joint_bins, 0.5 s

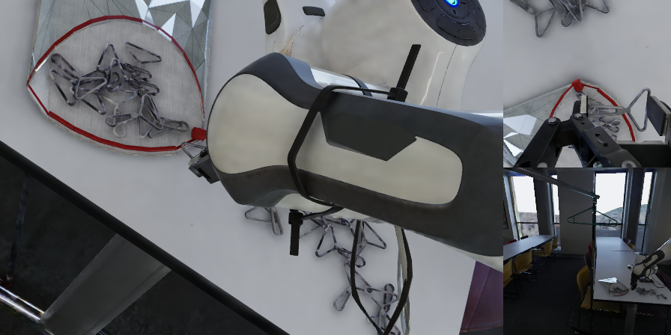R joints -29 30 14 -116 -10 156 -55, 626 -169 89, 19 -2 -98, -70 70 -15, 63. Camera 302 210 696, 38 -52 -76, -22 -85 47

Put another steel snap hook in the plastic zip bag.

153 136 118 137 122 138 155 64
